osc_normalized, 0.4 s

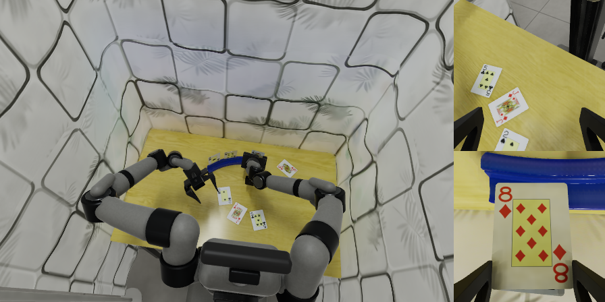R 535 -56 99, 75 -19 -64, 18 98 -9, 62. L 272 132 228, -54 -58 -60, -59 78 -22, 77. Camera -83 43 1210, 49 3 -87, 11 -99 3

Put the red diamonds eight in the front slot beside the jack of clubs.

[0.012, -0.012, -0.059, 0.001, 0.004, -0.003, -0.25, 0.000, 0.000, 0.000, 0.000, 0.000, 0.000, -0.74]
